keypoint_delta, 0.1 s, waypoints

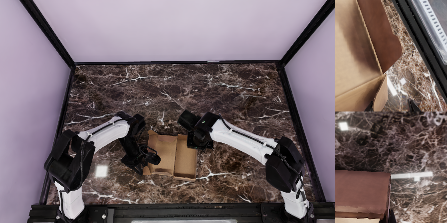R 125 867 235, 0 100 -1, 99 -1 -12, 2. L -108 857 133, 34 70 -63, -45 -47 -76, 32. Camera 908, -1 91 42, 100 1 0

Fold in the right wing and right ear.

R501500499503500500494500501 L499490485511515515511510529
